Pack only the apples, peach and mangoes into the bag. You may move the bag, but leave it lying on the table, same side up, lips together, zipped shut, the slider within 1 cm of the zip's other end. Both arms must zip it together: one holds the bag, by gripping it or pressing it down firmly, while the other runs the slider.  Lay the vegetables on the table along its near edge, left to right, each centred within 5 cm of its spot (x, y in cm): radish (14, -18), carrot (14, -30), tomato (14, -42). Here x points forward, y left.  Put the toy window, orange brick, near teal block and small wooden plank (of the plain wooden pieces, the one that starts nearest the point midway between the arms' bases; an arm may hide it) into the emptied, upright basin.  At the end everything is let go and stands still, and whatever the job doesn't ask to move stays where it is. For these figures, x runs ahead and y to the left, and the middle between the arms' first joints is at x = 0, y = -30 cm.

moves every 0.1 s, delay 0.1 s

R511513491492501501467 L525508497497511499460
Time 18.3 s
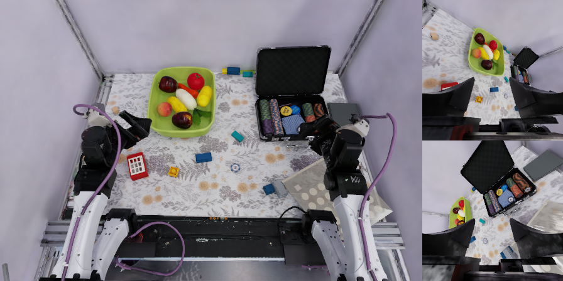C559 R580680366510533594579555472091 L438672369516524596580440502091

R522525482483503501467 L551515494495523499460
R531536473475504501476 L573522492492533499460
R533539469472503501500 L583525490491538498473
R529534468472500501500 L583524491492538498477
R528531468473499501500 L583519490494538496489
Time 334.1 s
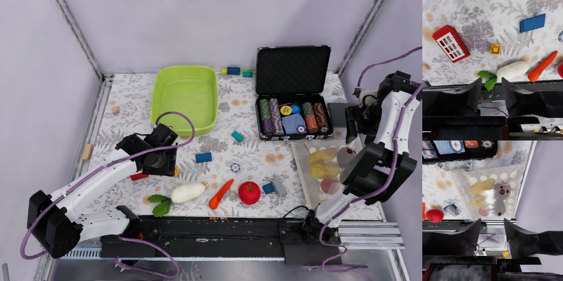C559 R617690362498598519600502499059 L451707343501593538600500497052

L427517546509472502500
L427516547509473501500
L452511536507484501500
L479508525505494500500
L500506516503503500500
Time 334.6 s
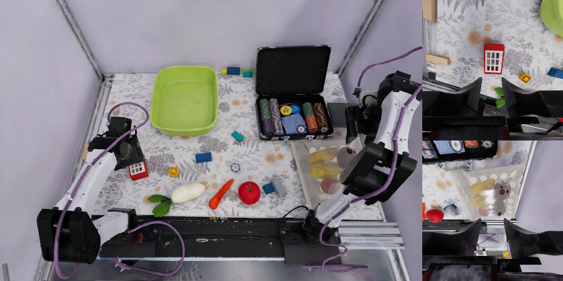C559 R617690362498598519600502499059 L423712354483589542593501537052

L505506510501504500500
L504507507
L504507506
L504507505
L502505503
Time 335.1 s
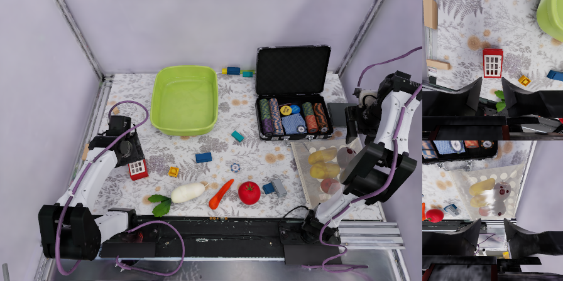C559 R617690362498598519600502499059 L423713357483588544594500534052

L501502502
hold
hold
hold
hold
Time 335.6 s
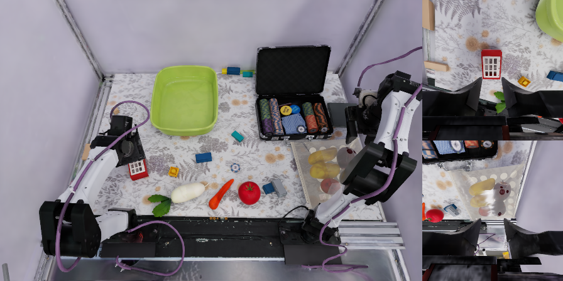C559 R617690362498598519600502499059 L423713358484588544594500534052

L498515501500500500533
L497527503500501500533
L497533504500502500525
L497530507
L497521513503501499500
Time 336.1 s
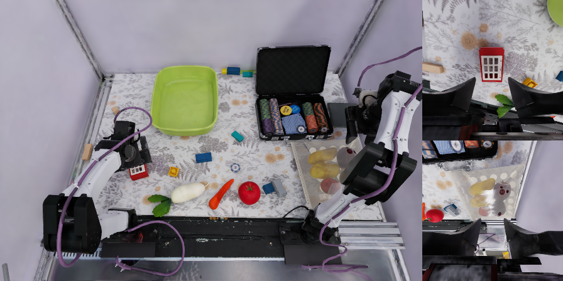C559 R617690362498598519600502499059 L423722356485590541595501532085

L496516515504500499500
L497510512504500500500
L497509510504500500500
L498507508503500500500
L497508507
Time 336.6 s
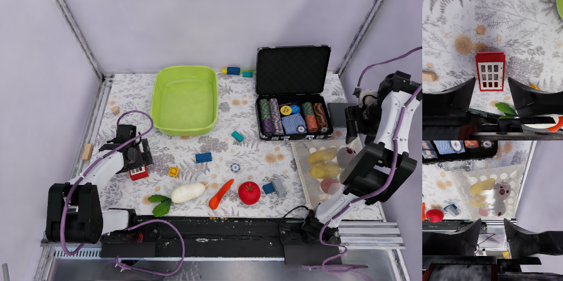C559 R617690362498598519600502499059 L423728359486589543595501531085

L497509506
L497509505
L497508505
L497506505
L497503504
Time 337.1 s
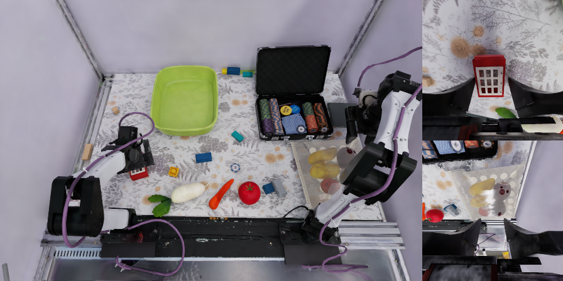C559 R617690362498598519600502499059 L423732360486589543595501530085

L497501503
L497500502
L496500501
L496500501
L497501500
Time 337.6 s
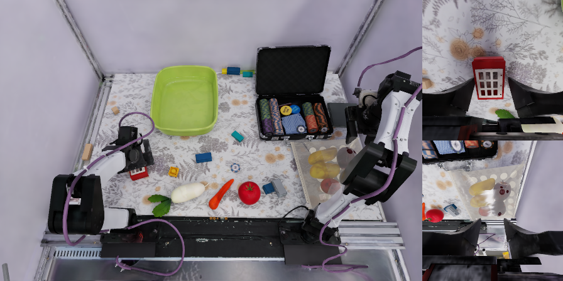C559 R617690362498598519600502499059 L423733361486589544595500530085

hold
hold
hold
hold
hold
L500499500500500500464
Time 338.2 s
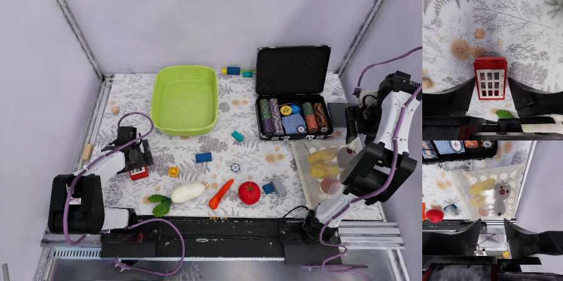C559 R617690362498598519600502499059 L422733361486589544595500531085

L500500500500500500464
L500500500500500500473
L500500500500500500487
L500499500500500500487
L500499500500500500487
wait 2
L500492498
L501485497
L503466498
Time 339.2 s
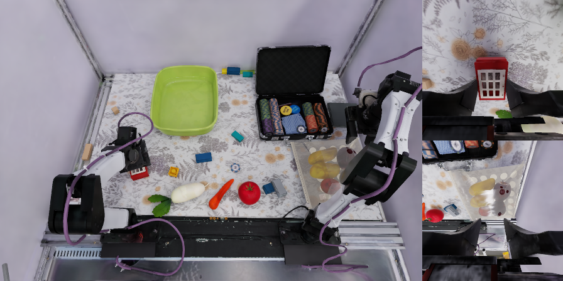C559 R617690362498598519600502499059 L422733361486589544595500531063

L506447501501501500490
L511430521503504500490
L515425534503507500490
L522435543499510500490
L525447546496511500490
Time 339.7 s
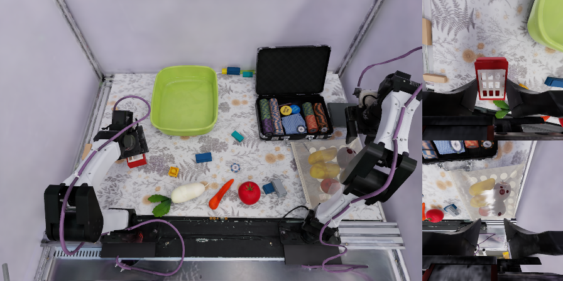C559 R617690362498598519600502499059 L424713369487586549596499528063

L530461549494512501490
L534467552495512501490
L538473556497512500490
L540479560498512500490
L540488561499512500490
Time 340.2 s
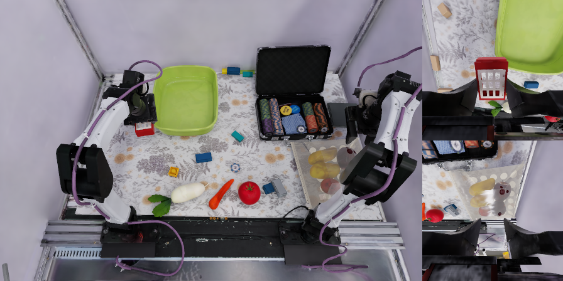C559 R617690362498598519600502499059 L434699393493588547599500515063

L541495562499512500490
L539508557499510500490
L537518553499508500490
L533530546499505500490
L530537543499503500490
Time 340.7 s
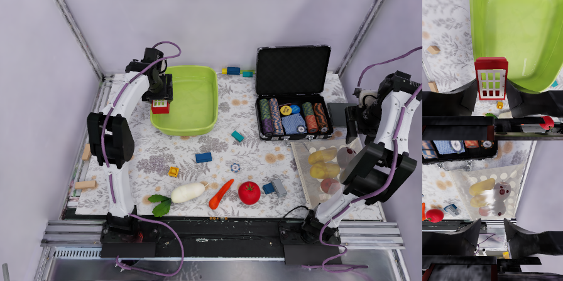C559 R617690362498598519600502499059 L447704419499588547600500504063

L528541541
L527541542
L522535533
L517527525504500499490
L512521517504500499490
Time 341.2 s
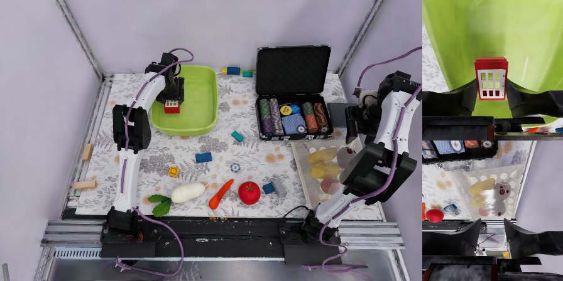C559 R617690362498598519600502499059 L453725433499591542600501501063

L510517517506500499490
L509510515506499499490
L508506510505499499490
L507503505
L506501503
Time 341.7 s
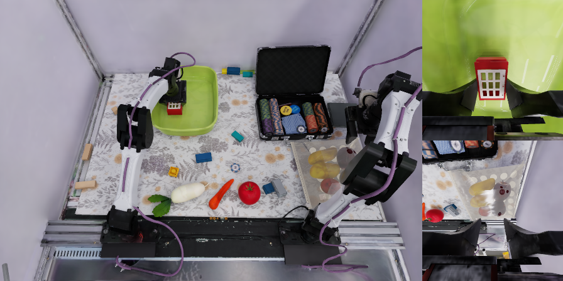C559 R617690362498598519600502499059 L455731437500589545600500501063

L506498503
L506497503
L505498502
L504498501
L502498501
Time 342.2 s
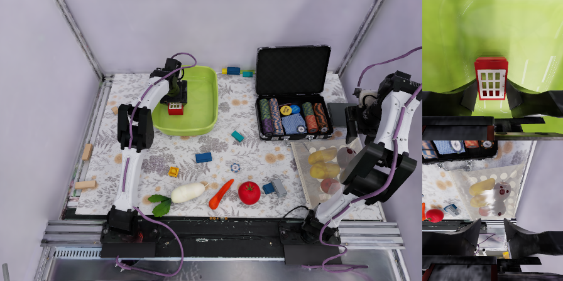C559 R617690362498598519600502499059 L456732437500589546600500500063

hold
L498499500
L498499500
L498499500
hold
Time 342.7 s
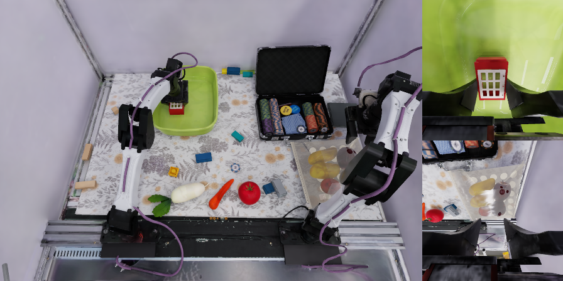C559 R617690362498598519600502499059 L456731437499588547600500501063

hold
hold
L499499500499501500518
L499499500499501500518
L499499500500500500516
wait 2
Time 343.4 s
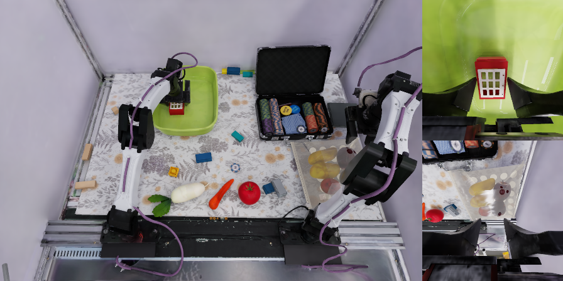C559 R617690362498598519600502499059 L456731437499588547600500501080

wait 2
L500491498
L500484497
L497464491
L494444487
L487423479
L480404472503501499500
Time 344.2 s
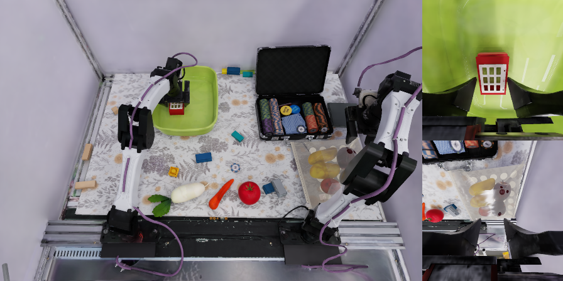C559 R617690362498598519600502499059 L456729434498590543600501501080

L471398464505498499500
L462403457506495499500
L452431445505486501500
L446460434503479503500
L443485432502472504500
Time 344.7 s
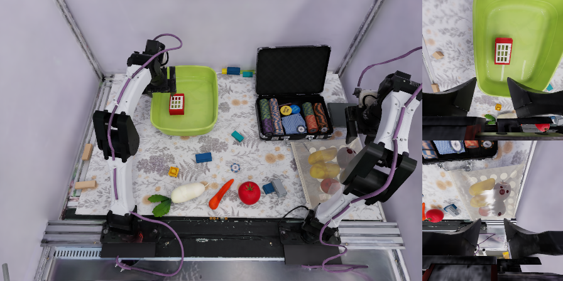C559 R617690362498598519600502499059 L444698420495588547600501508080

L442493438506468504500
L441496445510464505500
L440497446512461506500
L441501447513458507500
L441507447513456508500
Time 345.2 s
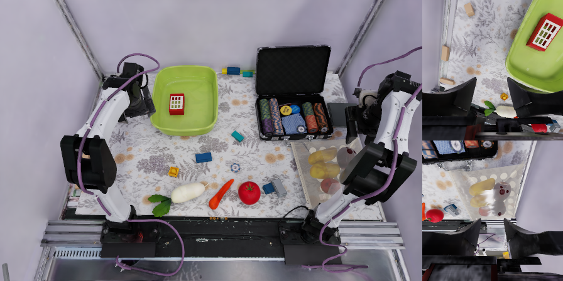C559 R617690362498598519600502499059 L424697392473587541590507544080

L442515446512454509500
L443519445512453510500
L444521445511453511500
L444521444511453511500
L443520444511453512500
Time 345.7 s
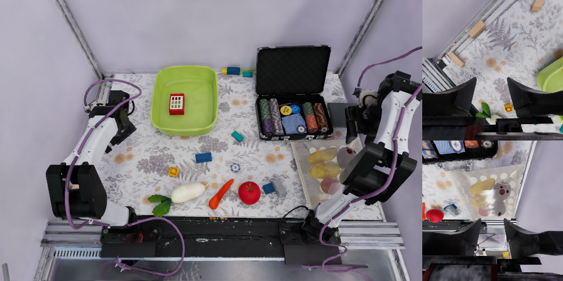C559 R617690362498598519600502499059 L406705368446580527555510583080

L444521442511453512500
L445522440511454512500
L446522439510454513500
L461514457508467511500
L477505477505480509500
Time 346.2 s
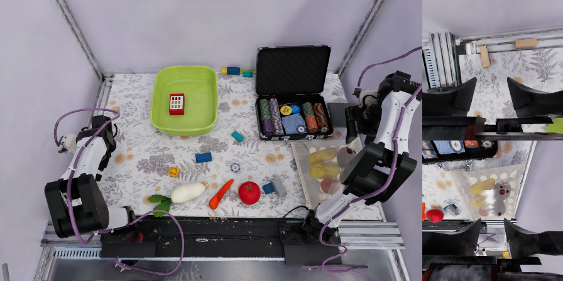C559 R617690362498598519600502499059 L387714345431572497501506600080

L490499493503492507500
L495498497502497505500
L497499495500498504500
L497500495500499504500
L498500494499499504500
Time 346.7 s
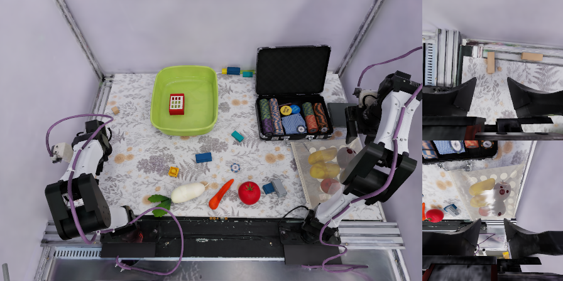C559 R617690362498598519600502499059 L384715343429569492489501599080

L499500495
L500500497
hold
hold
hold
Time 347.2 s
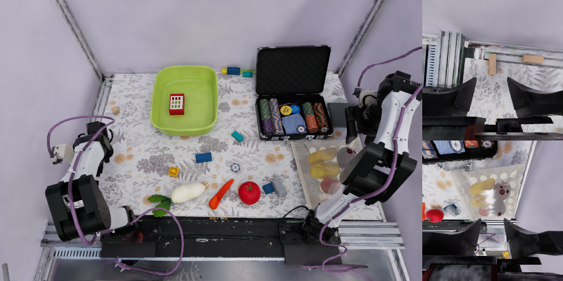C559 R617690362498598519600502499059 L383715341426567491489501599080

hold
hold
L494514499499500499489
L488525499500501499489
L486527499500501499492
L485526503
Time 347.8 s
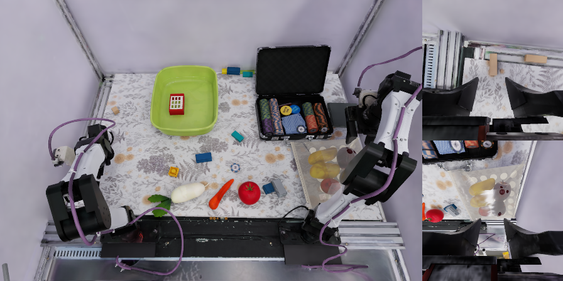C559 R617690362498598519600502499059 L382718340426567490488502599070

L487523509
L491519510501503498500
L492520507500502498500
L493518508501502497500
L493519506501502497500
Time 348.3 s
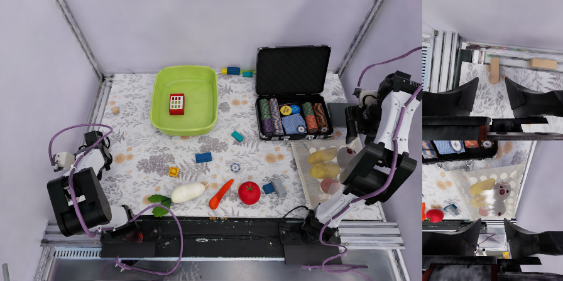C559 R617690362498598519600502499059 L378725339425565490488501599070

L495515505500502497500
L497514506501502497500
L497513507501503496500
L497515505500502496500
L497516503500502496500
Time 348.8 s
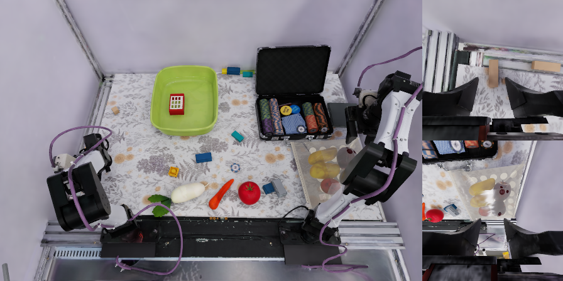C559 R617690362498598519600502499059 L376729340424565490488501599070

L497516504500502496500
L499514504500502496500
L499510505500502496500
L500508505501502496500
L501507504501502496500
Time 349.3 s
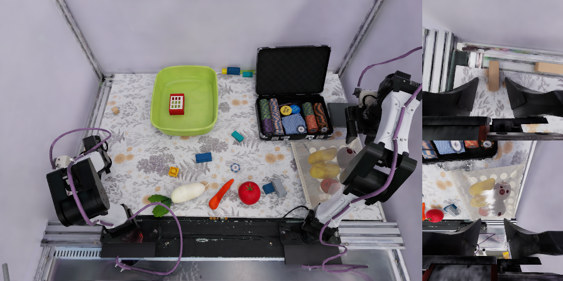C559 R617690362498598519600502499059 L375731340424565490488501599070

L501507504500502496500
L502507503500502496500
L502506503500502496500
L501504502500502497500
L500502502
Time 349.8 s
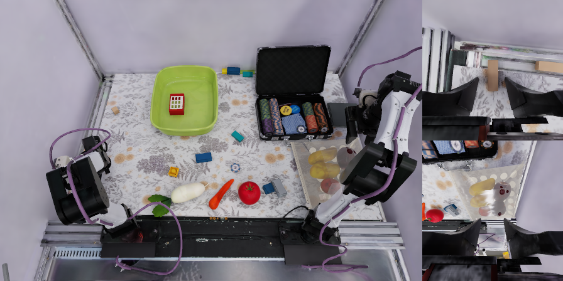C559 R617690362498598519600502499059 L375733340426567491489501599070

hold
hold
hold
hold
hold
L500499500500499501460
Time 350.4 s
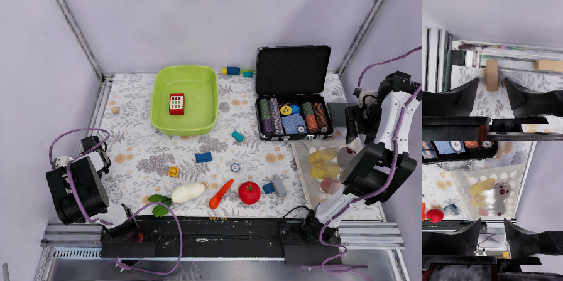C559 R617690362498598519600502499059 L375733341427568492490501600070

L500499500500499501460
L500499500500499501460
L499499499500499501479
L499499499500499501483
L499499499500499501487
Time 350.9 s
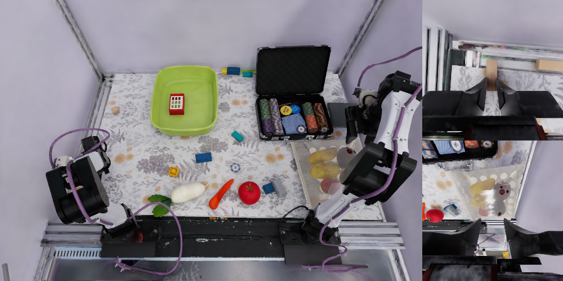C559 R617690362498598519600502499059 L375733340427568492490502600025

L499499499500499501487
L499499499500499501487
L499499499
hold
L499499499
L499499498
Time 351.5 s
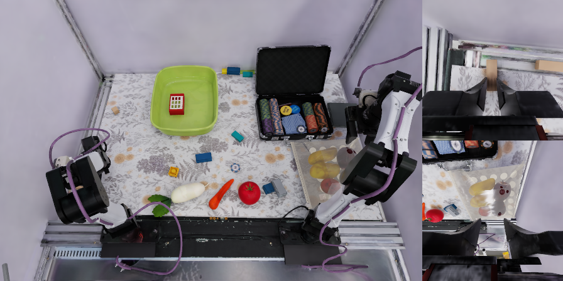C559 R617690362498598519600502499059 L375733340427568492489501599025

L503492499
L506485500
L513465504500503500490
L519445511502506500490
L523427524503514500490
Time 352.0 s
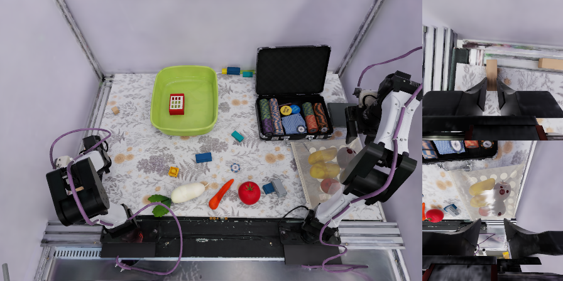C559 R617690362498598519600502499059 L377730340427568490490504599025

L527421528502521499490
L540436533498530498490
L551453538494537497490
L564472544493542497490
L570483550494544496490
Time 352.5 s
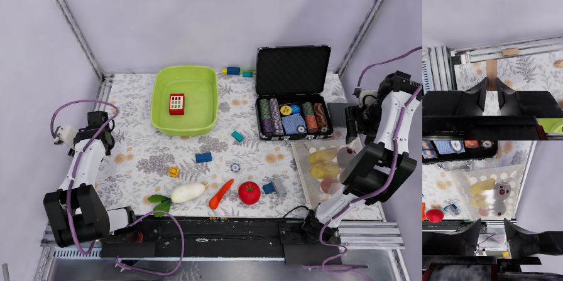C559 R617690362498598519600502499059 L388704355426566516519498598025

L572489554495545496490
L572490558496545496490
L573487563499546496490
L575483567502546496490
L578482568503546496490
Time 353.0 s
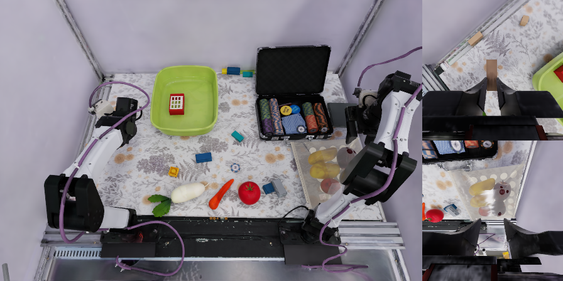C559 R617690362498598519600502499059 L411702374443570544565505576025

L581482568504546496490
L583484567504544496490
L585484565505543496490
L587485564506540496490
L588486562506539495490
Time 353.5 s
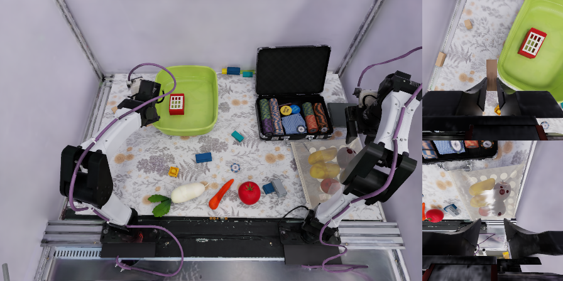C559 R617690362498598519600502499059 L436700397470572563592506539025

L585495560506534495490
L582504557506530495490
L574519551506522495490
L568529546506516495490
L562535544506511495490
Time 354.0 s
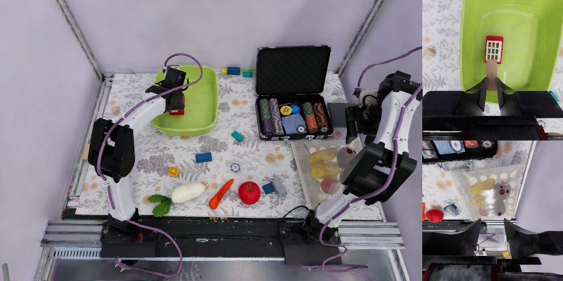C559 R617690362498598519600502499059 L460708417490573568599505510025

L559535544507509494490
L548528541508507494490
L538522536509505493490
L527516531509504493490
L521512530509504493490
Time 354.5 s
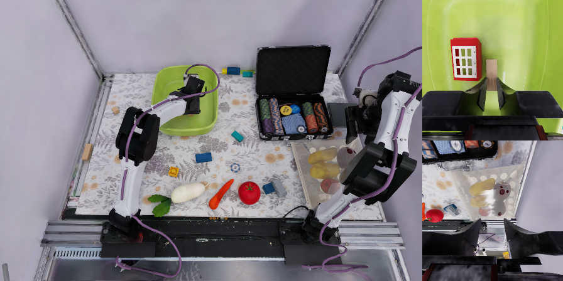C559 R617690362498598519600502499059 L473730427493574567600506504025

L519501525509504493490
L516496519507504494490
L513495512505504495490
L512495509503504496490
L512495509503504496490
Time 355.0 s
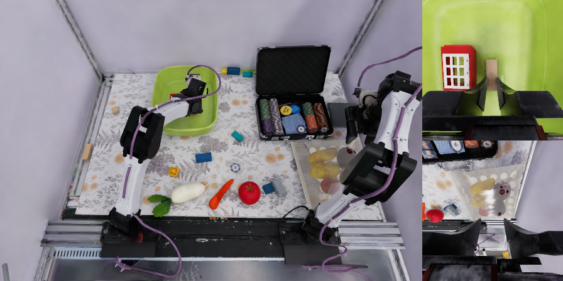C559 R617690362498598519600502499059 L475733432494571571600504504025

L512495509503504496490
L511495508503504496490
L509495505502503497490
L506495503501503498490
L504496502
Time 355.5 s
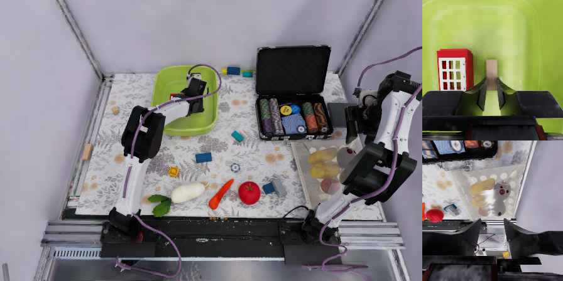C559 R617690362498598519600502499059 L477733434497569572600501502025

L502496502
L501496501
L499497501
L499498501
L499498501
L499498500
hold
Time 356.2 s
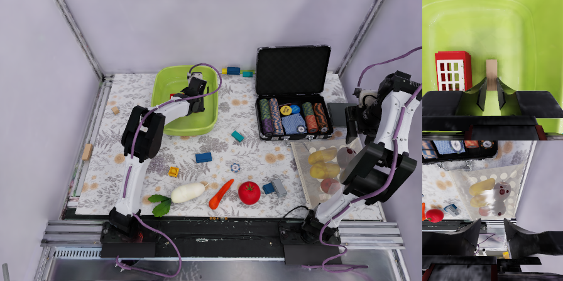C559 R617690362498598519600502499059 L478732434499569572600500500025

hold
hold
L499499499501499500518
L499499499501499500518
L499499500500499500516
L498500499
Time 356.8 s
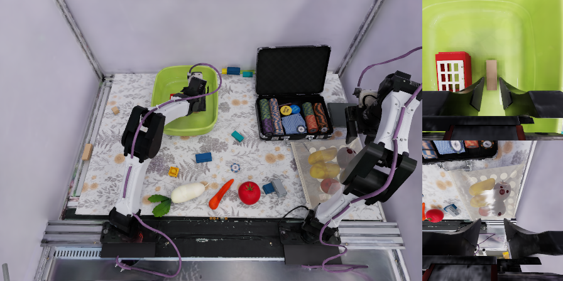C559 R617690362498598519600502499059 L478732434500569573600500500041

L498501498
L498501498
L498501498
L498493496
L498486493
L501469486
L505450479
L518432469
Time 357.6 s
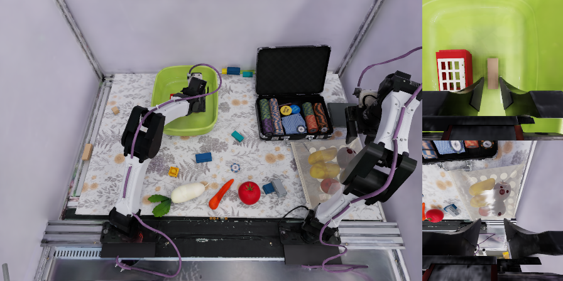C559 R617690362498598519600502499059 L477731433498570571600502501042

L531420461503500498500
L541422454502502498500
L545428451500503499500
L545444448495511502500
L544458446491518505500
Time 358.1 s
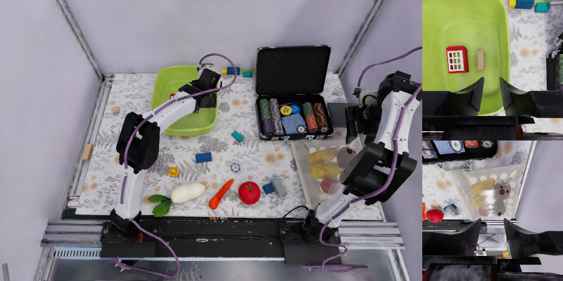C559 R617690362498598519600502499059 L492707420503568573600501496042

L541478446488526507500
L541492446485533508500
L540511447483539508500
L540524449482542508500
L540542450482544508500
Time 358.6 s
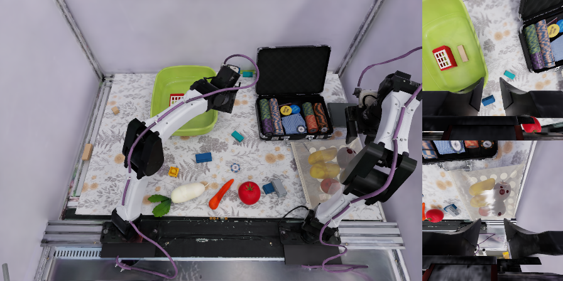C559 R617690362498598519600502499059 L508698405519576562594504466042

L541556449481545509500
L530547460485534507500
L520531472489523504500
L511513484494513501500
L506502491497508499500
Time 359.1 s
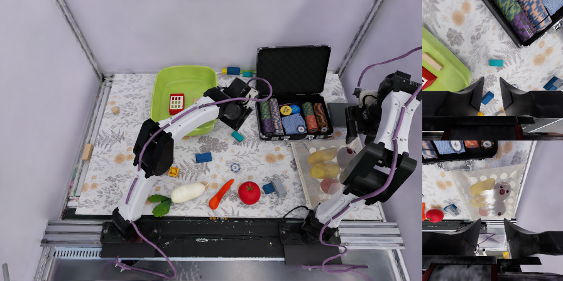C559 R617690362498598519600502499059 L518711393532586539575502434042

L505501493497506499500
L505502493497505499500
L504501494498504499500
L503501496498502499500
L502501498
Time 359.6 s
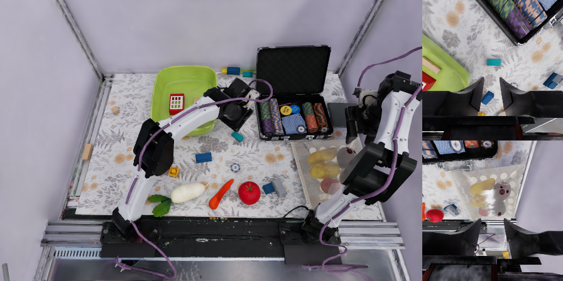C559 R617690362498598519600502499059 L519712392535587536572500430042

L501501498
hold
hold
hold
L504515502500499501530
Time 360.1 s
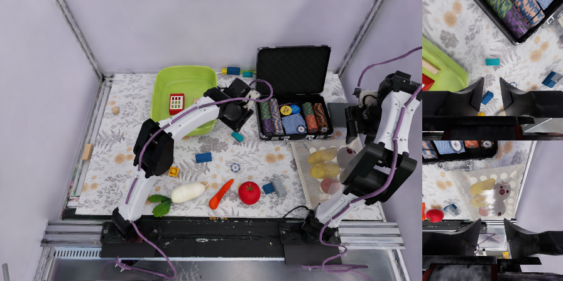C559 R617690362498598519600502499059 L520712392535587535571499430042

L507530504500498501530
L507530505500498501522
L508537506500497500500
L506537505500497500500
L505531504501497500500
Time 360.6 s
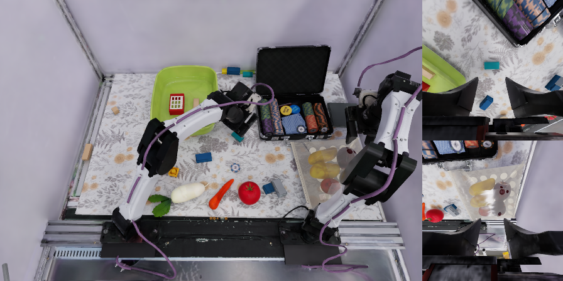C559 R617690362498598519600502499059 L522718393535587534571499429071

L505530504501497500500
L504528504501497500500
L503527505501497500500
L501523504500496501500
L500522503500496501500
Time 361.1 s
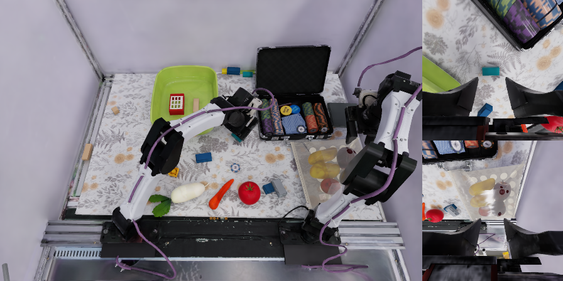C559 R617690362498598519600502499059 L524725394536587535571499429071

L499520503500497501500
L500518503501497500500
L500519503501497501500
L499521503500497501500
L498522502500497502500
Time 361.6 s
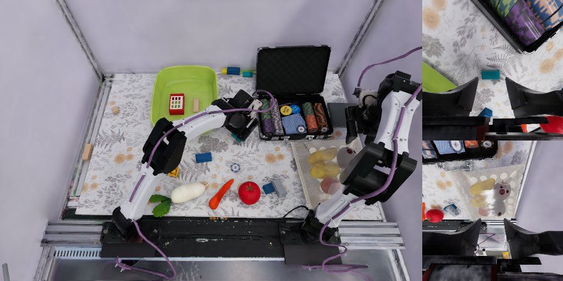C559 R617690362498598519600502499059 L525728395536586535571499429071

L498518501500497502500
L497513501500497501500
L497510501500497501500
L497510501500497501500
L497510501500497501500
